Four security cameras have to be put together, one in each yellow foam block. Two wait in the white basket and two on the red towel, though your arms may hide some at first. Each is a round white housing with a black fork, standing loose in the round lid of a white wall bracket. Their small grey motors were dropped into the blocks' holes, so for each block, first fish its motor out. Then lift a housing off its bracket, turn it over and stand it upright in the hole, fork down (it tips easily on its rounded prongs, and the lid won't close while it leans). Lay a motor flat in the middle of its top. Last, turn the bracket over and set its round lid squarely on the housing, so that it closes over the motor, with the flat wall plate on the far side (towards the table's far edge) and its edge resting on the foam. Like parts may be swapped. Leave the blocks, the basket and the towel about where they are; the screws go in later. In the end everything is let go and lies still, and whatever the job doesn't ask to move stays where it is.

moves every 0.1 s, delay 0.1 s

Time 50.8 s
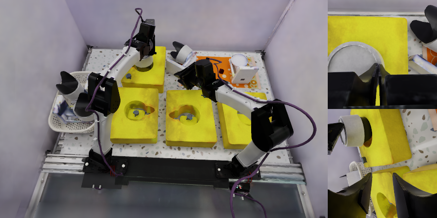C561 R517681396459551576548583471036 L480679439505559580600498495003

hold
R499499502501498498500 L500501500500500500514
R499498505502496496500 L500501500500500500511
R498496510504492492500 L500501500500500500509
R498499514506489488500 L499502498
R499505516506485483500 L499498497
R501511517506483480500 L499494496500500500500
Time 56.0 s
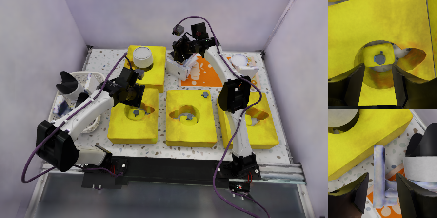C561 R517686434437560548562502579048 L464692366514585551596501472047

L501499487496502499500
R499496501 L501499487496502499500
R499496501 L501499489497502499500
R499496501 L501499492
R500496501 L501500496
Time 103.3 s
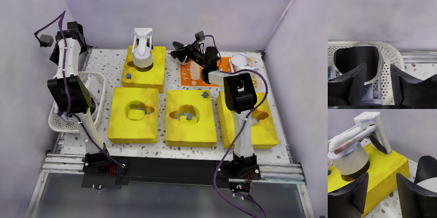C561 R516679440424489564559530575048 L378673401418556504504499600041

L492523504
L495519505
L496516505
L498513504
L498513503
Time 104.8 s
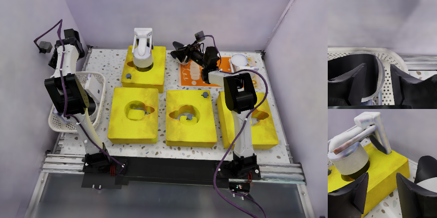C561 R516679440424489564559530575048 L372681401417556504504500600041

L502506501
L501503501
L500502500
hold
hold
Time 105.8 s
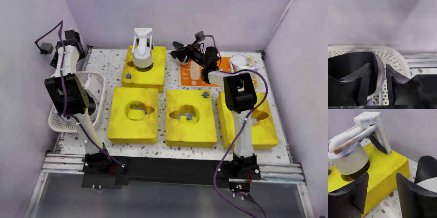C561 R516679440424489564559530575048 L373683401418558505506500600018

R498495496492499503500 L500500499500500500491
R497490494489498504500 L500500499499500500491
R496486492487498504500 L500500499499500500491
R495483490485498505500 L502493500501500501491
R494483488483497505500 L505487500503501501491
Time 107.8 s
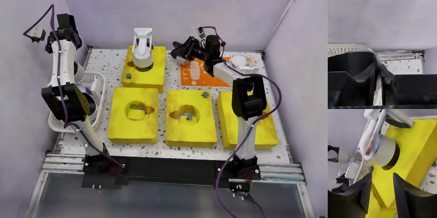C561 R513671429422515561546580539037 L381658408420553529512467594009

R492478486489497505495 L532455532531506495491
R493480489490497504500 L528461528528505495491
R492479488490498505500 L536466524527506493491
R492478487490498505500 L542473519526507491491
R492480487490497505500 L542478516523507490491
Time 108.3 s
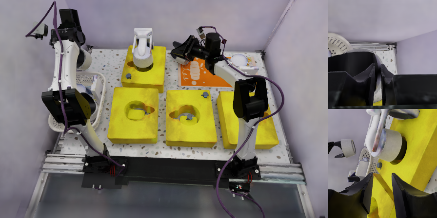C561 R512669425421519558542586528033 L391649415426549545515446583009

R492479487490497505495 L547481513523508489491
R493479488491497505495 L549481510523508488491
R493480487490497504500 L551485506523508487491
R493481489493497504500 L541483508520506489491
R493480489493498504500 L541482507520506489491
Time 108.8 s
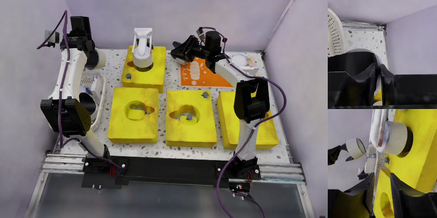C561 R511667422420524555538591516028 L407651413436551558515434574009

R493480488493498504500 L541484504520506488491
R493479487491498504500 L547489499519507486491
R493479489494497504500 L541486501517506488491
R493479489493497504500 L541482501519506487491
R493480488493497504500 L542483500519506487491
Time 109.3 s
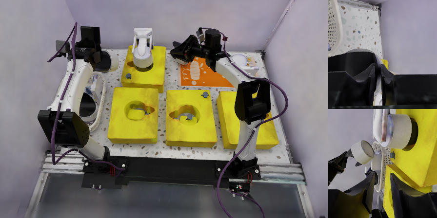C561 R510664419419527553535594506028 L421652408446552567512426566009

R493480486491497505500 L547489495518508485491
R493481487493497504500 L541486498517507487491
R493479487493497504500 L541483499518507486491
R493479487493498504500 L541483498518507485491
R493479486491498505500 L547486494518509483491
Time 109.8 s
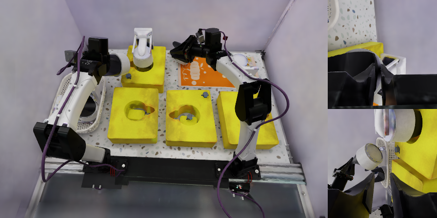C561 R509662417418530549532595495028 L433654401457550575508419559009

R494480488493498504500 L541484497516508485491
R494480487493497504500 L542482499518508484491
R494480487492497504500 L545482500519508483491
R494480486491497505500 L550486499519509481491
R493479485491497505500 L555485499519510480491
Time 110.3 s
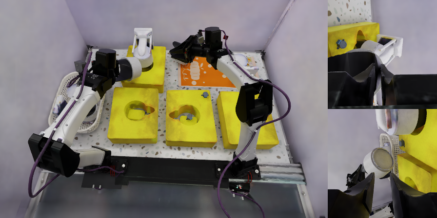C561 R509660414418533546529595485028 L447656394471548583503414551009

R493479485491497505500 L554481502520509479491
R493480486492497504500 L551479504520508479491
R494482489495497504500 L537478506517505482491
R494483490496497503500 L532476507516504483491
R495484491496498503500 L528474507515503483491
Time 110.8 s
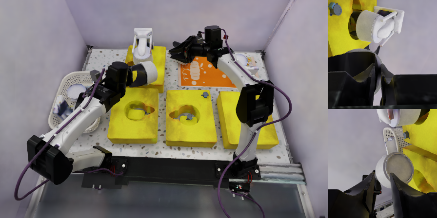C561 R508658411416534543525593475028 L462659390487543589496410542009

R495484491496498503500 L529475505515504484491
R495484491497497503500 L528476505513504485491
R495484491498497503500 L523477505513503486491
R495484492499497503500 L521476506512502487491
R495484492499497503500 L519477505511502487491
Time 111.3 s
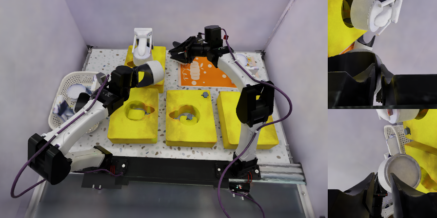C561 R507657410416536541524592469028 L469659389494538592490408538009

R495484492499497503500 L519477505511502488491
R494484492499497503500 L518478505511502488491
R495484492500497503500 L518479504511502489491
R495484493501497502500 L515478505510501489491
R495484494501497502500 L512476506509501490491
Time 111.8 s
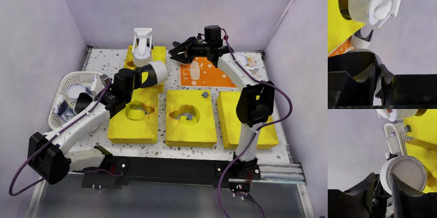C561 R507657409416536540523591467028 L473660389498536593487407535009

R495485494501497502500 L509476506509500491491
R495486494502497502500 L508477506508500491491
R496489495501498502500 L508477506508500491491
R497493496 L509477506508500491491
R499495499 L508478506508501492491
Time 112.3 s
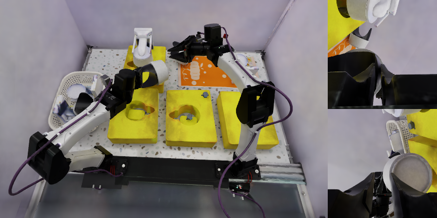C561 R506654408415535539523592468028 L474659389499535594484407534009

R500498500 L507481505507501494491
L505486505505500496491
L504491503503501498491
L503495502
L501498502
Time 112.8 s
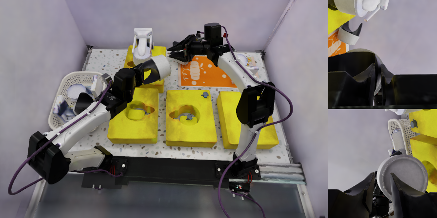C561 R506652407414534538522592468028 L476654390501529596478407528009

L501499501
hold
L501498500
L501497500
R501502501
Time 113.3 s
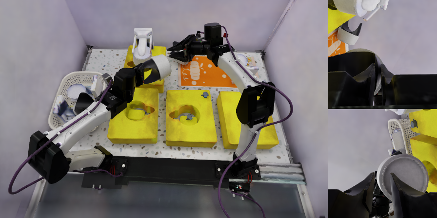C561 R506652407414534538522592468028 L476654390501528596478407528009

R501502501
R500502501 L500502500
L499503500
R501502501 L499503500
L499503500
L499503500
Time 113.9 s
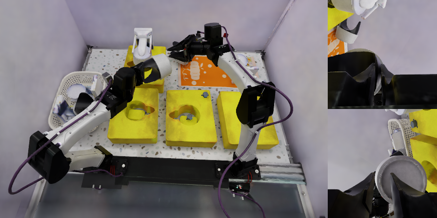C561 R506652407414534538522592468028 L476653390502528596478406528009

L499503500
R499497499498501500500 L499503500
R498493498495502500500 L500502499
R494492496495502500500 L500502499
R490492494496502499500 L499502499
R490491495 L499502500
R491491496
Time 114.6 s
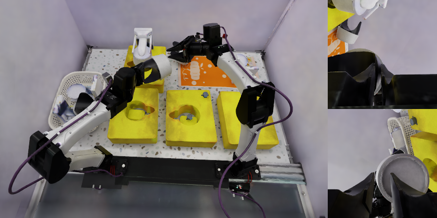C561 R504653406414536537522590463028 L476654390502528596479406528009

R493490497
R494490498
R493491498
R495495498
R498499498
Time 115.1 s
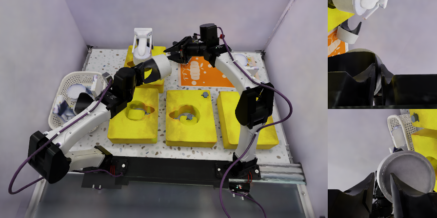C561 R501652404415536537522590463028 L476654390502528596479406528009

hold
hold
hold
R498500501
R498501501
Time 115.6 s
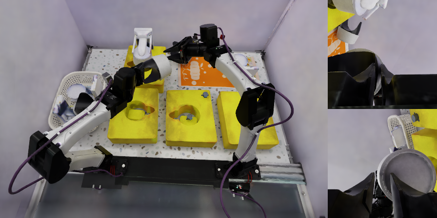C561 R502652404415536538522590463028 L476654390502529596479406528009

hold
hold
R499500499500500500472
R499500499500499500472
R500499499500499501484
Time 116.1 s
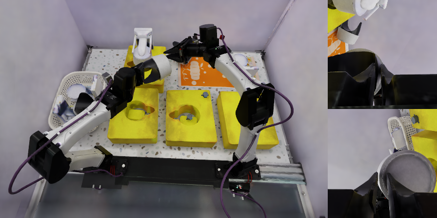C561 R501652404415536539522590463010 L476654390501528596479406528009

hold
R499499499
R499499499
R500499499
hold
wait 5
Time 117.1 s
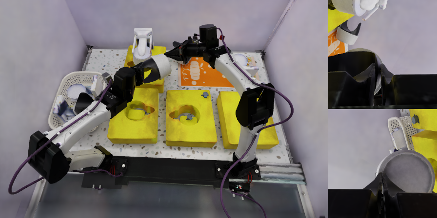C561 R501652404415536539522590463003 L476653390501528596478406528009

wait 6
L500501500500500500528
L500501500500500500528
L499501500499500500524
R501501502 L499503499
R501501504500503499498 L498504499
R501501504500503498498 L499504499
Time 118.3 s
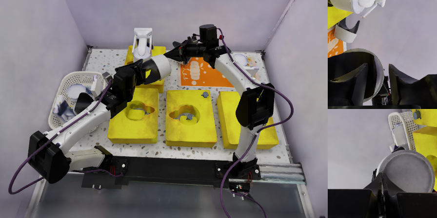C561 R501652403413535536522591464003 L477653390503527596477406527036

R501500505500503499498 L498504499
R501500504500503499498 L494502491
R501500504500503499498 L489500483
R508499508 L482497472
R515499511 L477496464
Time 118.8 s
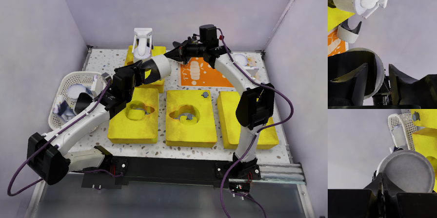C561 R501652403414536537522591464003 L475652388502528596478407528036

R522498513 L482503457498501502500
R527497516 L490510454496503504500
R532497512501500498498 L510517460495507506500
R532497505502498496498 L525524468493510509500
R530501498502497494498 L534528476492511510500
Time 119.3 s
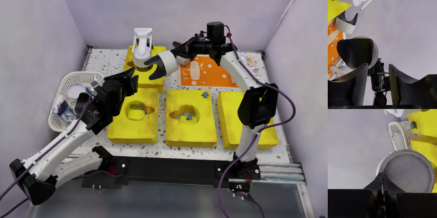C561 R509651408417536542522591464003 L472646372509524597478406525036

R521500493502496495498 L526527486493508510500
R522496486504497494498 L526523488494507509500
R526491480507497492498 L528518489496507508500
R532488475509498489498 L537516486497509509500
R529491478507499490498 L530510489498507507500
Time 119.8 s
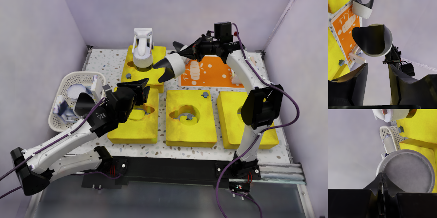C561 R518653406420542543530590468003 L485654364521532592492406534036

R530498479506500489498 L529506490499507506500
R529508479505500487498 L530502491500507505500
R532515477504501485498 L537500487501509505500
R528513481503501487498 L530498490501507504500
R529508480504501487498 L531499491502507504500
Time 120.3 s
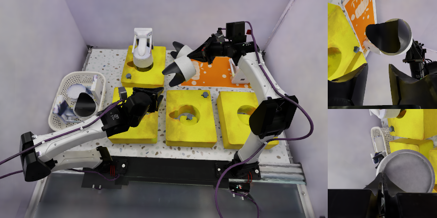C561 R528649398426547548542588477003 L499660358530539587506408539036

R529506479505501486498 L532498491502506504500
R532509477505501485498 L540498488502508504500
R527509481504501487498 L534496490502507503500
R528509481504501487498 L533496490502506502500
R528511480504501486498 L534496490503507502500
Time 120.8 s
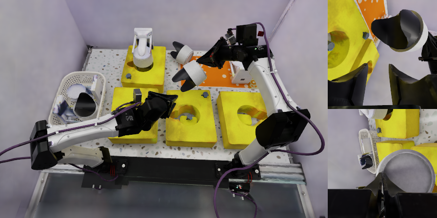C561 R537648391434553553554583485003 L512665352537543582518410540036

R532513478504502484498 L541497487503508502500
R528512481503501486498 L534497490503507502500
R528510482504501486498 L534498489502507502500
R528511482504501486498 L536496489502507501500
R532515480503501484498 L543498485502509502500
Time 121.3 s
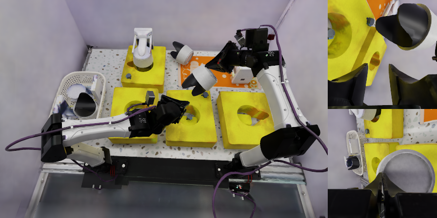C561 R545647383443557559566575491003 L524668347543546578527411538036

R527514484502501486498 L536499487502507501500
R527512485503501486498 L536501487502508502500
R527514486503501485498 L538501488501508501500
R531516485503501484498 L546501486501510501500
R527514488502501486498 L539500487501508501500
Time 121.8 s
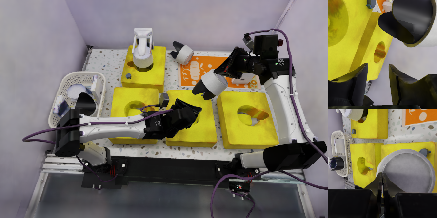C561 R554648377453560565576565496003 L537672342547549574535413535036

R527513488503501486498 L538502487501509501500
R528514488503501485498 L540502488501509501500
R531516487504502484498 L546504487501510501500
R526514491502502486498 L538503489501509501500
R530513489504501484498 L537506487501509501500
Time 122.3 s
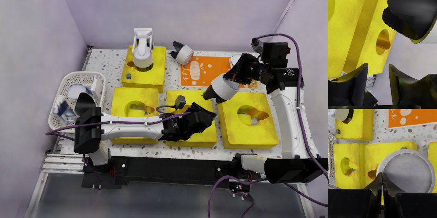C561 R563648371463561570585552499003 L551676337552551568542415531036

R534513488505501481498 L538504487501509501500
R532515490504501483498 L535500489502508500500
R536515488505502480498 L533502489502508500500
R539516487506502477498 L527503490501507500500
R544526486506502475498 L521497493501505499500
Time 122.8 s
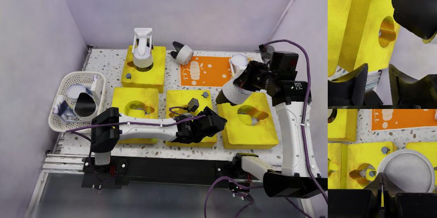C561 R572650364475560576593536502003 L562681334556554564548417528036

R544528488506502475498 L516494494501504498500
R537524494505501479498 L509493494502503498500
R530520500504501482498 L507492495502502498500
R526517504504500484498 L507492496502502497500
R523517505503501486498 L507492496501501497500
